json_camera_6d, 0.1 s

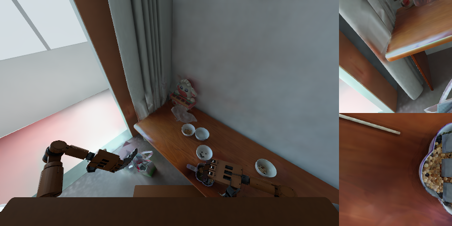R 305 453 690, 35 84 41, 8 41 -91, 81, tips -132 -42 140, -183 -133 129, -161 -163 124, -136 -190 114. L -397 261 804, -31 -50 81, 95 -23 23, 121, tips -131 38 143, -216 178 106, -192 209 105, -162 233 93. Base. Camera 880, 0 -68 -73
{"right": {"position": [0.305, 0.453, 0.690], "rotation": [0.933, -0.351, -0.077, 0.078, 0.406, -0.911], "gripper": 0.081, "thumb": [-0.132, -0.042, 0.140], "index": [-0.183, -0.133, 0.129], "middle": [-0.161, -0.163, 0.124], "ring": [-0.136, -0.190, 0.114]}, "left": {"position": [-0.397, 0.261, 0.804], "rotation": [-0.070, -0.839, -0.540, 0.947, -0.226, 0.229], "gripper": 0.121, "thumb": [-0.131, 0.038, 0.143], "index": [-0.216, 0.178, 0.106], "middle": [-0.192, 0.209, 0.105], "ring": [-0.162, 0.233, 0.093]}, "base": [0.000, 0.000, 0.000]}

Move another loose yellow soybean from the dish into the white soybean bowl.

{"right": {"position": [0.305, 0.453, 0.691], "rotation": [0.934, -0.349, -0.076, 0.077, 0.405, -0.911], "gripper": 0.080, "thumb": [-0.132, -0.042, 0.139], "index": [-0.183, -0.132, 0.128], "middle": [-0.161, -0.163, 0.124], "ring": [-0.136, -0.189, 0.114]}, "left": {"position": [-0.397, 0.261, 0.805], "rotation": [-0.070, -0.839, -0.540, 0.947, -0.227, 0.229], "gripper": 0.121, "thumb": [-0.131, 0.038, 0.143], "index": [-0.216, 0.177, 0.107], "middle": [-0.191, 0.208, 0.105], "ring": [-0.161, 0.233, 0.093]}, "base": [0.000, 0.000, -0.001]}
